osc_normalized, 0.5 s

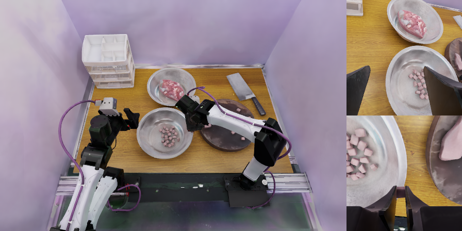R 245 -54 117, 38 5 -92, 15 -99 1, 13. L 251 236 247, 94 -25 -25, -17 -94 30, 86. Camera -169 45 965, 50 -1 -87, -1 -100 0

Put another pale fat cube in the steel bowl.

[0.015, 0.313, -0.180, 0.004, -0.011, 0.194, 1.00, 0.000, 0.000, 0.000, 0.000, 0.000, 0.000, -1.00]
